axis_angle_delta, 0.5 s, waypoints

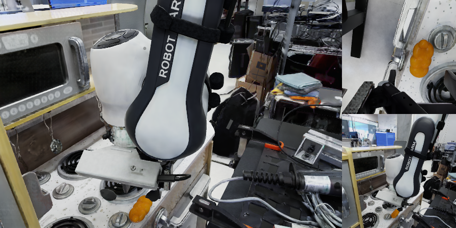R 505 94 79, 3 -14 -99, 96 29 -2, 68. Camera 238 412 488, 46 -75 -47, -85 -52 0

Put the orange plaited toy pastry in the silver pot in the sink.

position: 1.2 -0.2 -6.6; rotation: -0.19 0.11 -0.97 5.1; gripper: 6.8
